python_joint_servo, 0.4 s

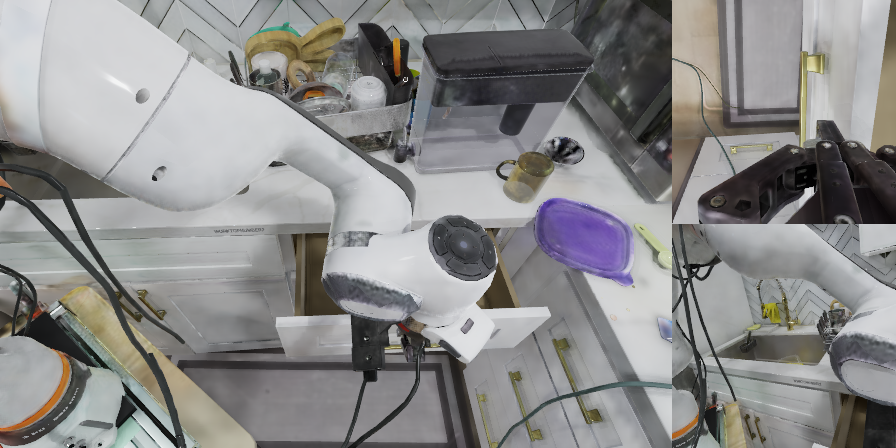R joints -23 21 -23 -119 25 138 -11, 420 -408 -47, 10 8 -99, 79 60 13, 0. Camera 163 -448 569, 49 36 -79, 59 -81 0
arm.servo_j([-0.409, 0.363, -0.407, -2.081, 0.431, 2.404, -0.196])
arm.gripper.move(0.000)

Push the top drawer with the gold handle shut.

arm.servo_j([-0.511, 0.451, -0.294, -2.081, 0.663, 2.455, -0.410])
